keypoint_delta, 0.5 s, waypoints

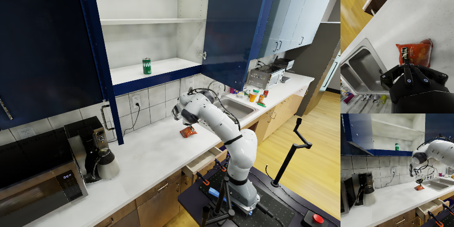R 199 907 1261, 32 94 12, -93 33 -18, 0. Camera 994, 0 52 86, 100 0 0

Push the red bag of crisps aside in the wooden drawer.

R532516518503498508495501504
